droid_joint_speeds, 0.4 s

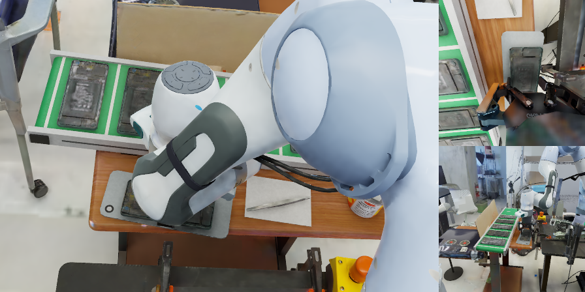R joints -7 28 16 -138 -27 162 -45, 455 114 16, -3 -1 -100, -98 21 2, 75. Camera 1 200 893, 54 -18 -82, -9 -98 15

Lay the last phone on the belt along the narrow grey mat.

[0.03, 0.00, -0.03, 0.00, -0.01, 0.00, 0.03, 0.29]
